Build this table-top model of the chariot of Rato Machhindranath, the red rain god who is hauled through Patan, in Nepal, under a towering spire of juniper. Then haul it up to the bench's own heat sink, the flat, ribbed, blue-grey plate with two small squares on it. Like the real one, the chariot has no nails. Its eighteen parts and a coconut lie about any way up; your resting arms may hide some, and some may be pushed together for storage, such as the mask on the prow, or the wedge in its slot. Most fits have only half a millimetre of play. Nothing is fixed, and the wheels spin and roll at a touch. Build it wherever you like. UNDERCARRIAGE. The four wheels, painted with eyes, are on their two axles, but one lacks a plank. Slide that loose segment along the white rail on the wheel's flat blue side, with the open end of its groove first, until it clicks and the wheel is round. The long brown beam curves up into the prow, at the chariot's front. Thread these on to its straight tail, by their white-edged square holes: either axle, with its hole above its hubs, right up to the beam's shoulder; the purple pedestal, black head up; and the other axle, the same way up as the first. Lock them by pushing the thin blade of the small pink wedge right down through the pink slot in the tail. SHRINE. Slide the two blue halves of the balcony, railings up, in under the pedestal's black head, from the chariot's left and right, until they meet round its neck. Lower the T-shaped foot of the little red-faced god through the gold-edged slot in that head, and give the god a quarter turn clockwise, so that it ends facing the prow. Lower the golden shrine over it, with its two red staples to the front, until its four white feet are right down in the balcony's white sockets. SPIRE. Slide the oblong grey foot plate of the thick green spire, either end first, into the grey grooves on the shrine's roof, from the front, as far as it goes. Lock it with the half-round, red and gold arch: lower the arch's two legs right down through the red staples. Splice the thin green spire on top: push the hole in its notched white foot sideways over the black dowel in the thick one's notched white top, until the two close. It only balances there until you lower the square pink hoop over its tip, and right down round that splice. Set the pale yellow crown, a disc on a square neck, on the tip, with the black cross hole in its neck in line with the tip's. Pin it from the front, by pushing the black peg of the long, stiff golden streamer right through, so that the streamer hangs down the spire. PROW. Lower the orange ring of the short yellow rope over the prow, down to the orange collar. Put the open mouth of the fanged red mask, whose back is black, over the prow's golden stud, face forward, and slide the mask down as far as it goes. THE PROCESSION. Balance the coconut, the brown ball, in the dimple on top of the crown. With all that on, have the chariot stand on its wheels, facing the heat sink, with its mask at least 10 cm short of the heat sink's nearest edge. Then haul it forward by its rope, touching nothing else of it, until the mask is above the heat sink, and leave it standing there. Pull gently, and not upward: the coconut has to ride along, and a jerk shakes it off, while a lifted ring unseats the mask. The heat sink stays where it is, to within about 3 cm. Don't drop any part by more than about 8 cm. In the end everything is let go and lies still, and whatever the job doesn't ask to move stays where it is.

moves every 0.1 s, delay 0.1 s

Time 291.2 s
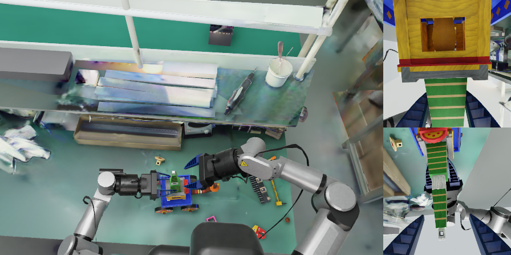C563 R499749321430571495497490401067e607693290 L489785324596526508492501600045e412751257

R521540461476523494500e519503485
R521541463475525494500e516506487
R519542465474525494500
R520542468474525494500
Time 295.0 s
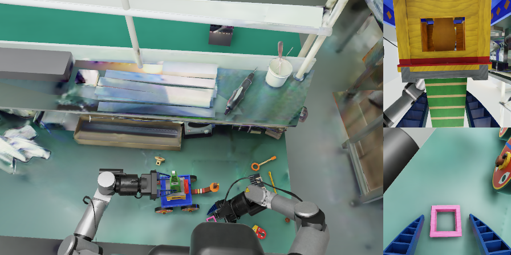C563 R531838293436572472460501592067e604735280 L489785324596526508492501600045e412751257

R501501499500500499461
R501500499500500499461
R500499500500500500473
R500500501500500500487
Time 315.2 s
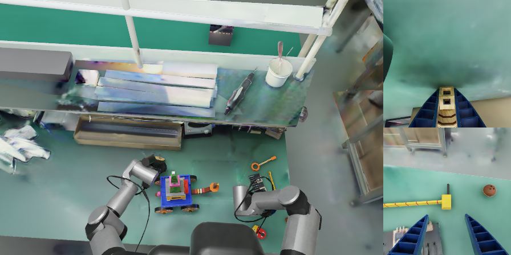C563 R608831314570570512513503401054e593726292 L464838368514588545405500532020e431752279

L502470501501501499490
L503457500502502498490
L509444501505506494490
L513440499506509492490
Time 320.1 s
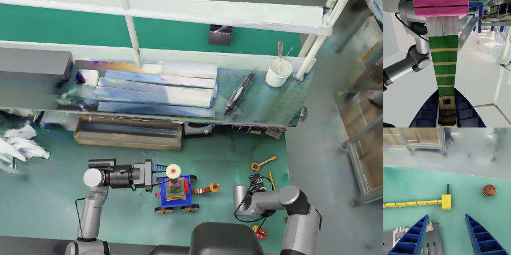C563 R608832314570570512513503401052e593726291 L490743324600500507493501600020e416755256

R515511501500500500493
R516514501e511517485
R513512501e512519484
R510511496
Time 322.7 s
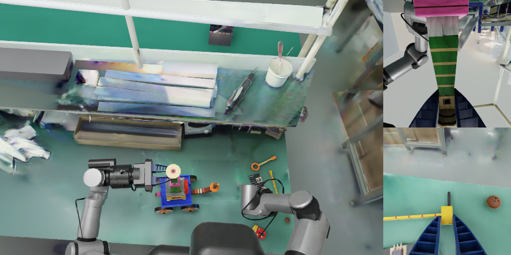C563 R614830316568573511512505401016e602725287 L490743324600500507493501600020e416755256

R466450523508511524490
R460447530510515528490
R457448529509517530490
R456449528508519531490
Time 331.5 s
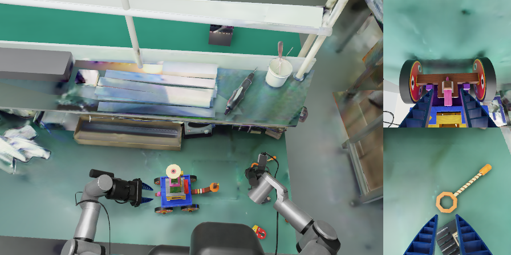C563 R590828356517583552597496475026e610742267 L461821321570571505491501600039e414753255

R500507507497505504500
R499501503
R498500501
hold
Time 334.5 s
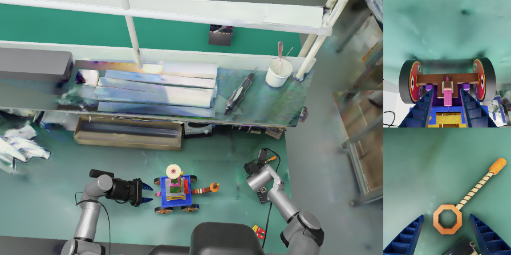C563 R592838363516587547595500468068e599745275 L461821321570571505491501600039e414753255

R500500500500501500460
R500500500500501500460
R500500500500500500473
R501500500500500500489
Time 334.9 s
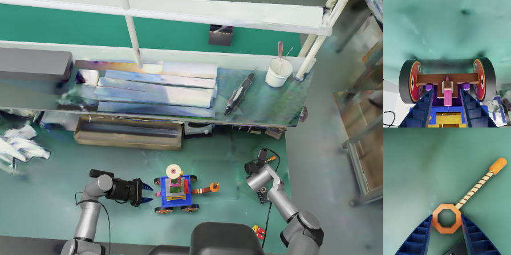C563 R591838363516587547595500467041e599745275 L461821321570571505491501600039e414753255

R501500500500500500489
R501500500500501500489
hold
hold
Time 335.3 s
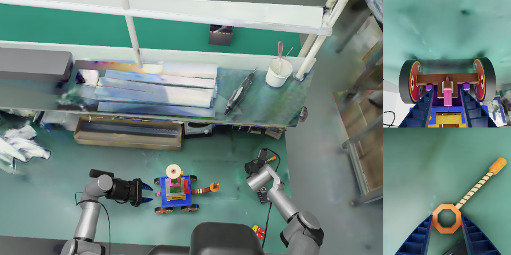C563 R591838363517587547594500467041e599745275 L461821321570571505491501600039e414753255

hold
hold
R500500500500500500514
R500500500500500500509
R500500500500500500505
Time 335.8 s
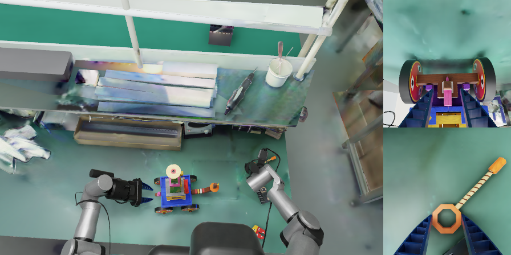C563 R592838363517587547594500467047e599745275 L461821321570571505491501600039e414753255

hold
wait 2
R500501500
R500502500
hold
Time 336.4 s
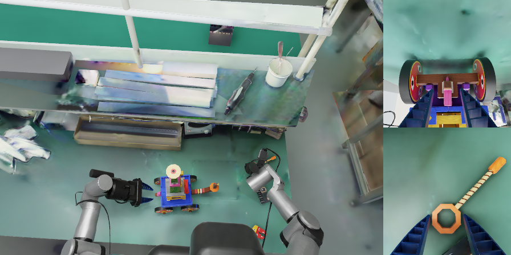C563 R592838363517587547594500467049e599745275 L461821321570571505491501600039e414753255

hold
hold
hold
R499500500501499500480
R499500500500500500480
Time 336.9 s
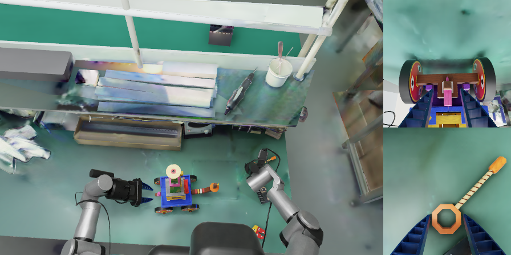C563 R592839363517586547594500467046e599745275 L461821321570571505491501600039e414753255

R500501499500500500488
R500501499500500500489
R500501499500500500489
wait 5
R500493499
R500486499
R500469502
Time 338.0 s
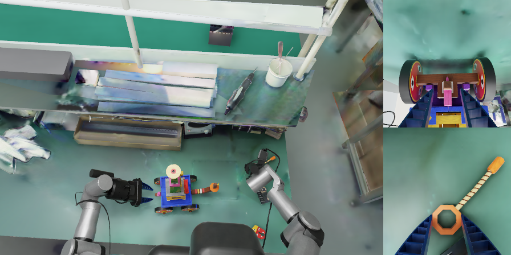C563 R592837362517587547594499467041e600744274 L461821321570571505491501600039e414753255

R500456504
R496447503
R491444501501501500490
R478443495502503500490
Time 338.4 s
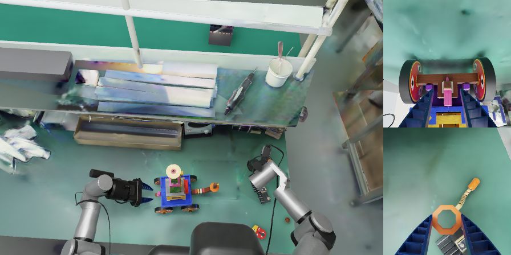C563 R591822361518587546594499466041e607739273 L461821321570571505491501600039e414753255

R469442490502504500490
R458445484501504501490
R453447482502506501490e486500514
R446453479502506501490e477503519
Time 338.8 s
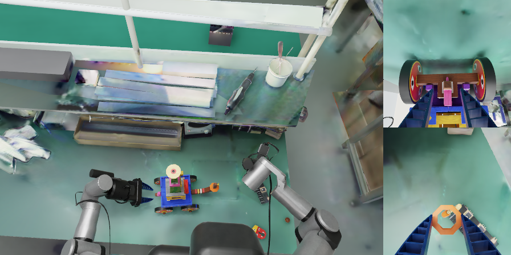C563 R580801353522587544591498458041e608735276 L461821321570571505491501600039e414753255

R442458477502507501490
R440467474501507500490
R437474473501507501490
R439486472501507500490
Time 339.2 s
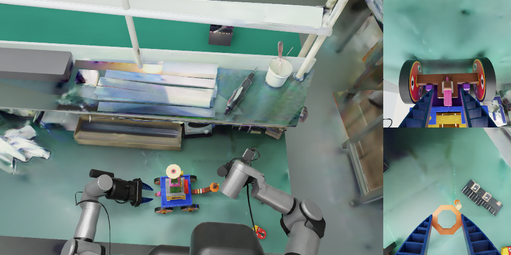C563 R557788341526588540584500445041e596734285 L461821321570571505491501600039e414753255

R444492476502507497490e452454539
R454505479501505497490e453477523
R464511487502503498490
R481514492
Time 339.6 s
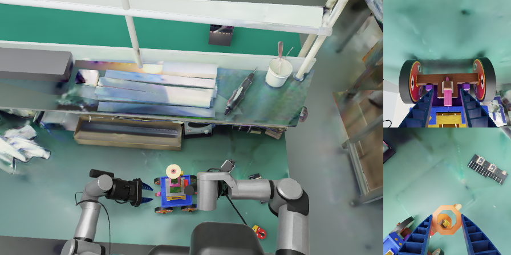C563 R537788329531587537577499437041e580720297 L461821321570571505491501600039e414753255

R492511497
R499505501e497490504
R498501501e498488504
R500496505
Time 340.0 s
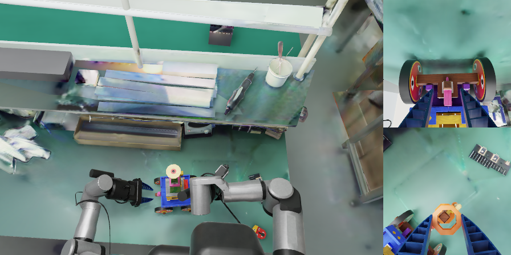C563 R533793327532588537577499436041e576721298 L461821321570571505491501600039e414753255

R500497503
R499498503
R499498503
R499499502
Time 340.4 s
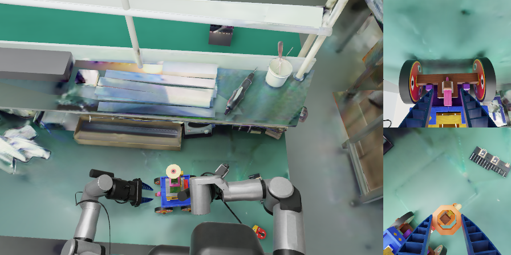C563 R534792327532587537577499436041e575720298 L461821321570571505491501600039e414753255

hold
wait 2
R500500500501500500490
R500500500502499499490
R501504498e497488504
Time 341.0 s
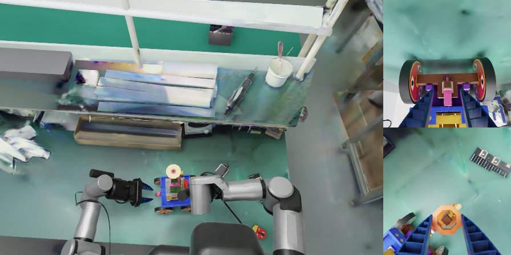C563 R533792328532587538577500436041e575719299 L461821321570571505491501600039e414753255

R502506498e497485505
R504506502
R504507501
R503506501e497489503
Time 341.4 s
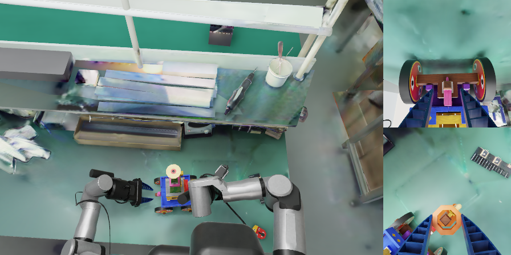C563 R534794328532586539578500437041e574716300 L461821321570571505491501600039e414753255

R502506500e495485504
R503501503
R502500501
hold
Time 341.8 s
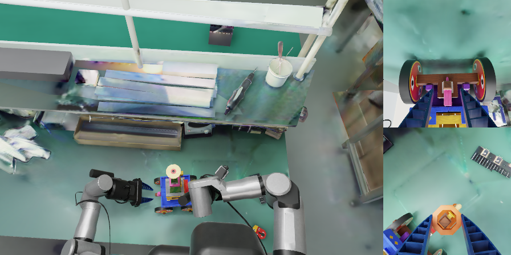C563 R534796328532586539578500437041e574713300 L461821321570571505491501600039e414753255

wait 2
R501504500
R501507500
R499514500
R498519499e489501501
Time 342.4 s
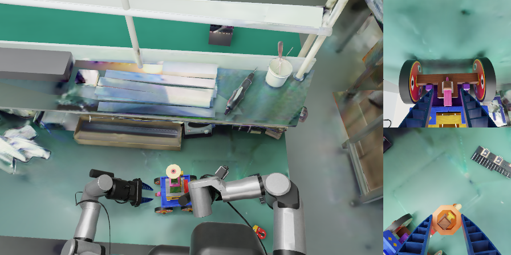C563 R534797328532586539577500437041e573713300 L461821321570571505491501600039e414753255

R498520498e488500501
R498516501
R498511501
R499508500
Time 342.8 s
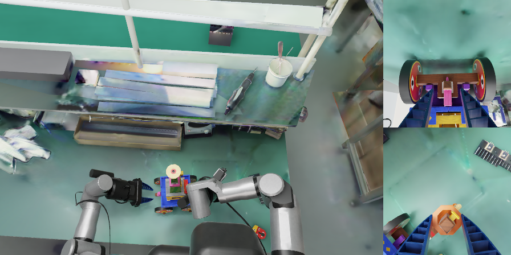C563 R533804328532586539577500437041e570714300 L461821321570571505491501600039e414753255

R499504500
R500502500e496498501
hold
hold
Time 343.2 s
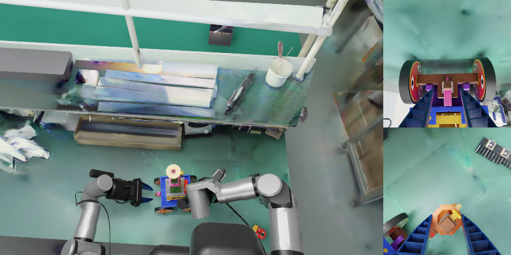C563 R533806328532586539577500437041e569715300 L461821321570571505491501600039e414753255

hold
hold
R500500500500501499514
R500500499500501499514
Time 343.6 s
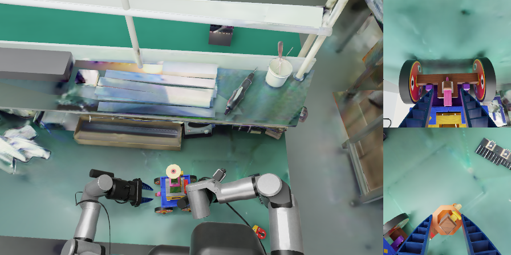C563 R533806328533586539577500436042e569714300 L461821321570571505491501600039e414753255

R500500499500500500511
hold
hold
hold
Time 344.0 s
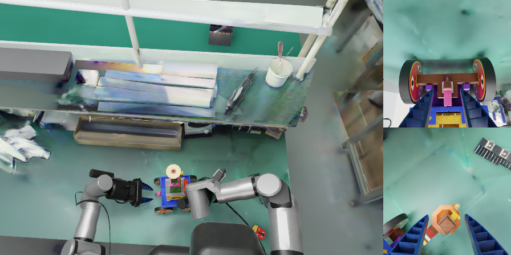C563 R533806327533586539577499436054e569714300 L461821321570571505491501600039e414753255

hold
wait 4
R498495498500500500518
R496491496500500500518
R491478491499498500511
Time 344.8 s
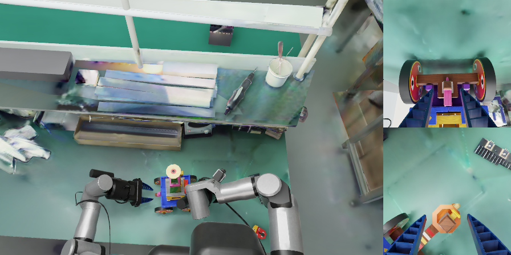C563 R533805327533586539577500436066e569713301 L461821321570571505491501600039e414753255

R488468487497495499500
R485456485491488499500
R484451482486481498500e501457504
R488452480484476498500e505456502
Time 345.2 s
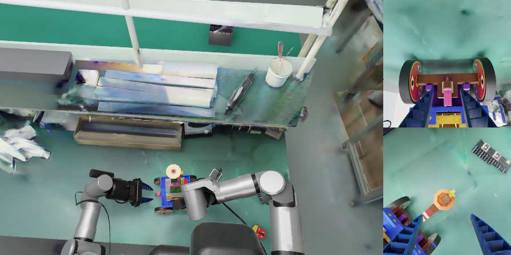C563 R528792320531589533584491447072e568706302 L461821321570571505491501600039e414753255

R493457478482472497500
R502471474479472497500
R508482473479472497500
R519498471479472497500e519492497
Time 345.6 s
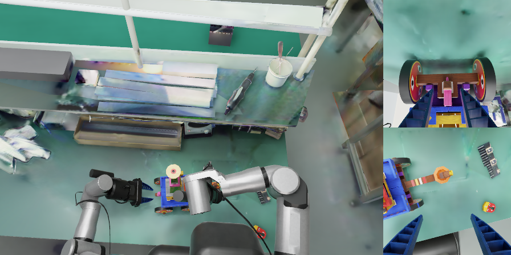C563 R527778309525595518597477490072e572694302 L461821321570571505491501600039e414753255

R526509470478472497500e520498497
R536522472479473496500
R540533473479474496500
R544542474480476496500
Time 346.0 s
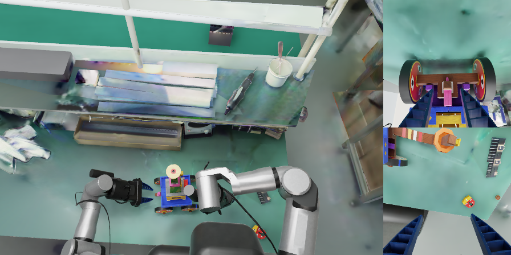C563 R538783298527596499589475538072e580695301 L461821321570571505491501600039e414753255

R545546476482478496500
R546549479483481496500
R545550481484483497500
R544551485486485497500
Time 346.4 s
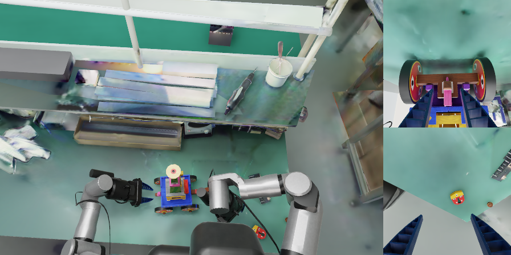C563 R556801291535593486569485570072e587706299 L461821321570571505491501600039e414753255

R544552486487485497500
R540551488489487497500
R537549489490489497500e509540484
R527537492493493498500e508535484
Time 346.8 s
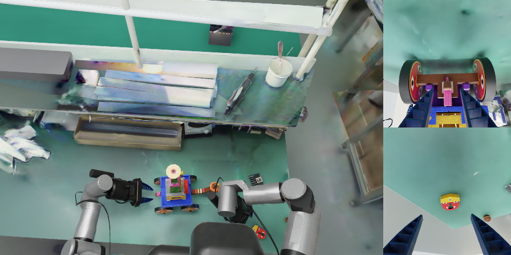C563 R573821288542589480551495586072e591717295 L461821321570571505491501600039e414753255

R518526491495498499500
R507512497
R503504498
hold
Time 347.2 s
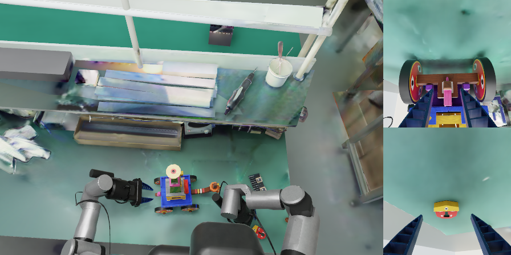C563 R579830286544587477547499588072e593726292 L461821321570571505491501600039e414753255

hold
R503506498
R506511496
R509515494499500500500
R510518493e506518488
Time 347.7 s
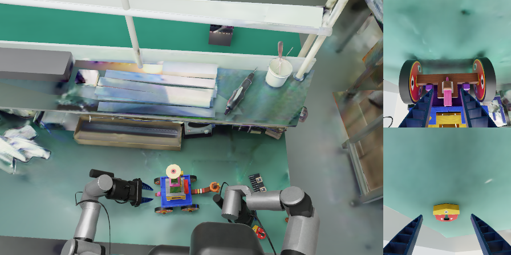C563 R580833285544587477547499588072e593727291 L461821321570571505491501600039e414753255

R509515494e506518487
R506511492
R504505497
R502502499
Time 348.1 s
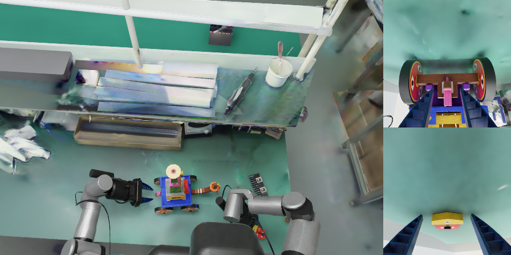C563 R583838283544587477547500589072e595732287 L461821321570571505491501600039e414753255

hold
hold
R501501500500500499461
R501500500500500499461
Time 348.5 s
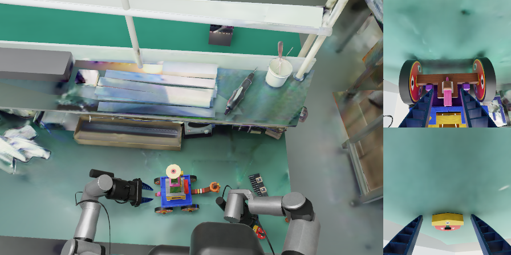C563 R583838283544587477547500588066e595732287 L461821321570571505491501600039e414753255

R500500500499500500473
R500500500499500500487
R500500500500500500487
R499500499500500500487
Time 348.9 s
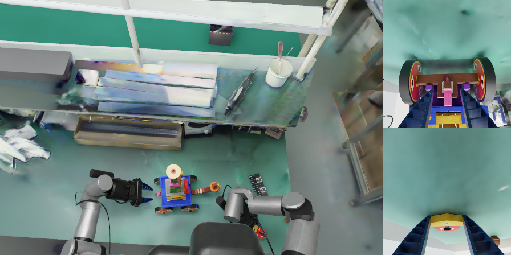C563 R584838283545586477547500588046e595732287 L461821321570571505491501600039e414753255

hold
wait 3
R500492500 L503502500
R500485500 L505504500
R497473511506502504490 L509508500
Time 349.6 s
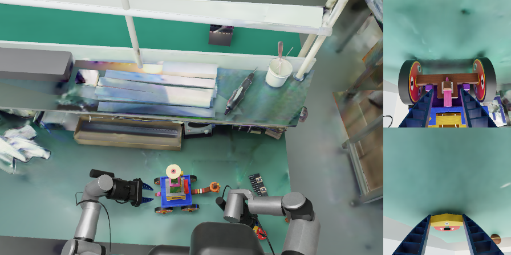C563 R584837283545586476546500589046e596731287 L462821321570571506491501600039e414753256

R494465520510503507490 L511510500500500499500
R488465535519504514490e540468488 L511510500
R483468545526506520490e546468477 L509510500
R481469545529506524490 L507508501
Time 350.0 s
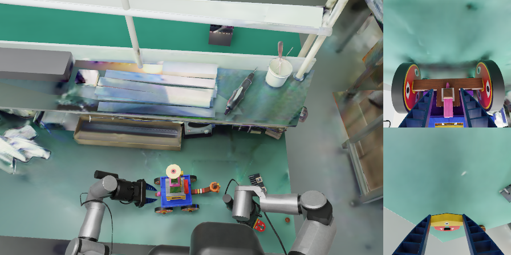C563 R579823295526596497554488584046e610719283 L466825322571571506491501600039e417755256

R480470544529504525490 L506506500
R480471540527501526490 L503503500
R481471539527498527490
R480471535525494528490
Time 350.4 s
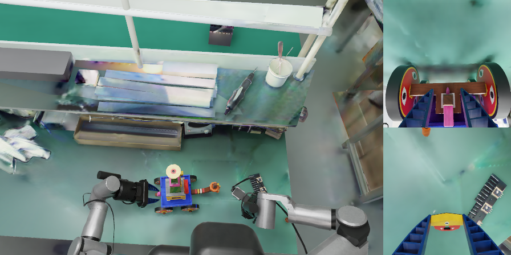C563 R570812313493594532561479576046e625710270 L468827322571571506491501600039e418756257

R481472531522490527490
R481474529518485526490
R482475527516481525490
R482477523510477521490
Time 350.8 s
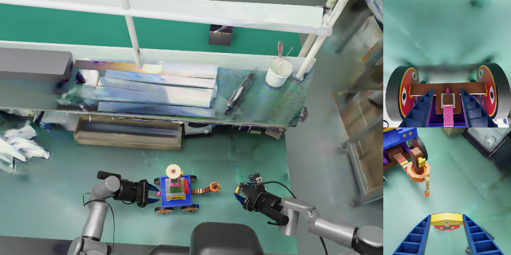C563 R558800326449569551554480582046e632705258 L468827322571571506491501600039e418756257

R492488512504484511490
R489484515504480509490
R479481507498471511490
R478481507494466508490
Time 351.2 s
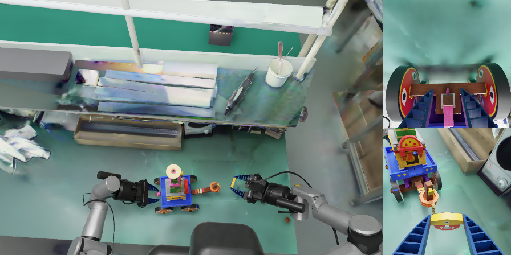C563 R551793329421552533531486594046e628704266 L468827322570571506491501600039e418756257

R479485503492471503490
R478490499491477499490e468513535
R483495498495486499490e482512517
R486495503499495501490
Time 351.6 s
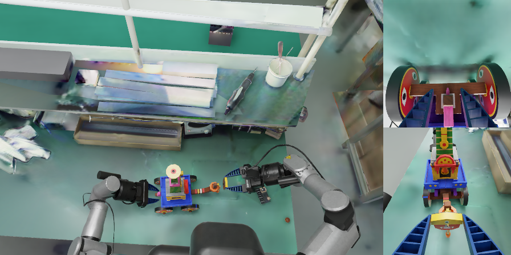C563 R542788328414550495494499600046e615706283 L468827322570571506492501600039e418756257

R495500499
R498499499
hold
hold
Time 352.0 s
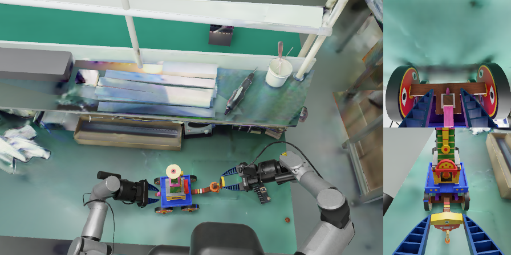C563 R540787328414550492491500600046e613708285 L468827322570571506492501600039e418756257

L500500500500500500469
L500500500500500500469
L500500500500500500481
L500500500500500500495
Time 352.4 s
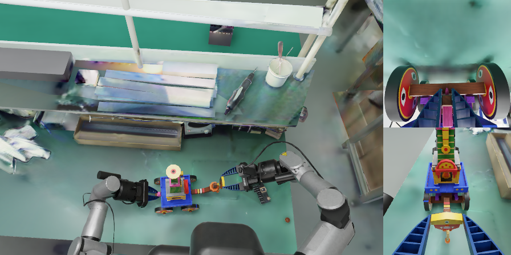C563 R540787328414550492491500600046e613708285 L468827322570571506491500600014e418756257

L500500500500500500495
L500500500500500500495
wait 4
R499499500
R499499500500501499490
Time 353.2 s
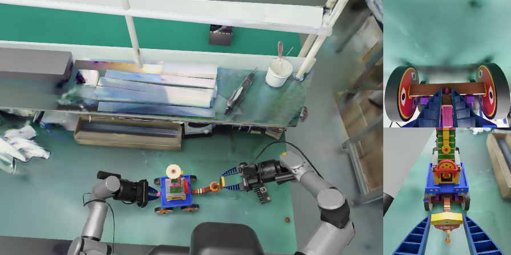C563 R540787328414550492491500600046e613708285 L468827322570571506491500600014e418756257

R497499501
R495499501
R492499500e502505497
R490500499e502506497
